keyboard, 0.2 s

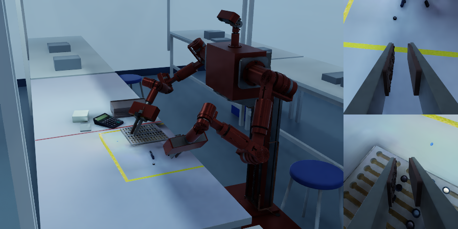R -206 796 1900, -42 70 -58, -81 1 59, 14. L 10 722 1473, -34 71 62, 88 0 47, 15. Camera 839, 0 34 94, 100 0 0

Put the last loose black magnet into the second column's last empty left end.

R> s1
